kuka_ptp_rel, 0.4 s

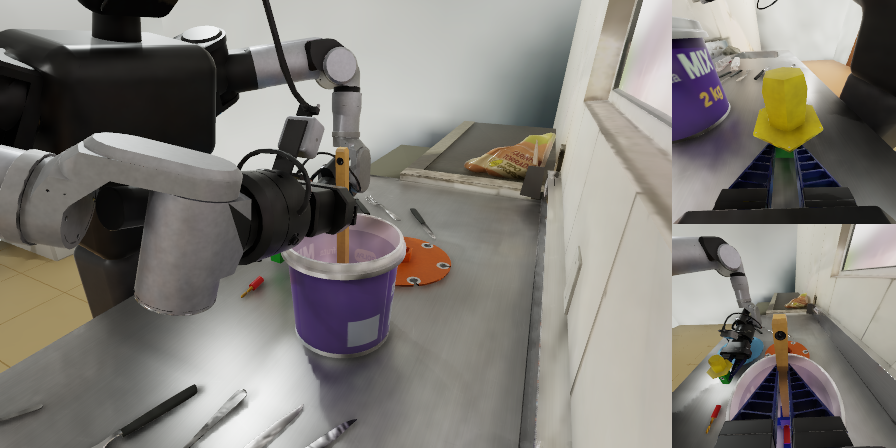R joints -82 -66 80 -83 1 -52 -12, 431 -2 222, -1 98 -18, 100 1 1, 14. L joints 89 153 31 -102 42 -63 85, 228 114 35, -8 -96 -26, -100 9 0, 26. Camera 666 -477 424, -42 81 -41, 89 46 0

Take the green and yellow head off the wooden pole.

R: PTP_REL {A1 0.14, A2 0.08, A3 0.05, A4 0.08, A5 0.10, A6 -0.02, A7 -0.05}
R: GRIP(39.6)
L: PTP_REL {A1 2.13, A2 1.48, A3 0.79, A4 2.09, A5 0.52, A6 -0.62, A7 0.44}
L: GRIP(50.1)
